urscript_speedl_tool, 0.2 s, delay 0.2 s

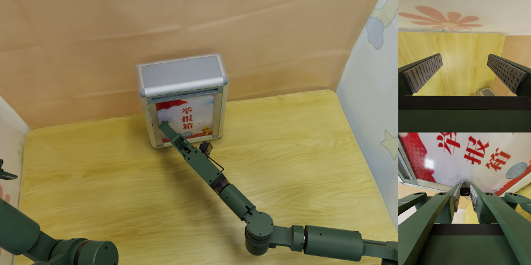R -83 810 469, -62 15 77, 30 95 5, 20. L -423 785 274, -2 95 30, -14 -30 94, 85. Camera 953, 0 87 50, 100 0 0

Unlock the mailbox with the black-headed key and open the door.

speedl(in_tool([0.000, 0.003, -0.003, 0.29, -0.01, 0.53]), a=5) # right
rq_move(197) # right
speedl(in_tool([0.000, 0.000, 0.000, 0.00, 0.00, 0.00]), a=5) # left
rq_move(0) # left
